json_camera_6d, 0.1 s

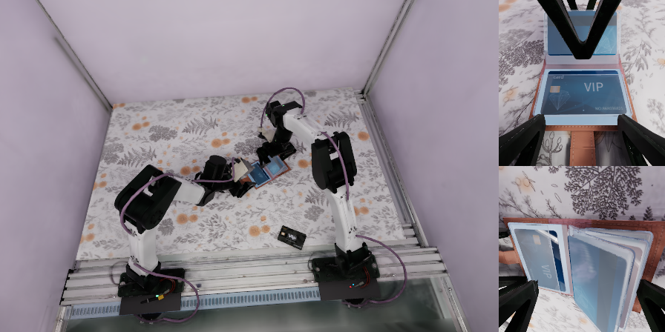R 88 -18 1013, -19 63 76, 83 -31 46, 93. L -5 42 1008, 73 -12 68, 53 73 -43, 70. Camera 912, -2 -49 -87
{"right": {"position": [0.088, -0.018, 1.013], "rotation": [-0.519, -0.716, 0.466, 0.834, -0.306, 0.459], "gripper": 0.093}, "left": {"position": [-0.005, 0.042, 1.008], "rotation": [0.445, -0.670, -0.594, 0.526, 0.732, -0.433], "gripper": 0.070}}

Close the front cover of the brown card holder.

{"right": {"position": [0.079, -0.030, 0.984], "rotation": [-0.530, -0.724, 0.442, 0.798, -0.249, 0.549], "gripper": 0.093}, "left": {"position": [-0.005, 0.039, 1.002], "rotation": [0.453, -0.675, -0.583, 0.522, 0.731, -0.440], "gripper": 0.070}}
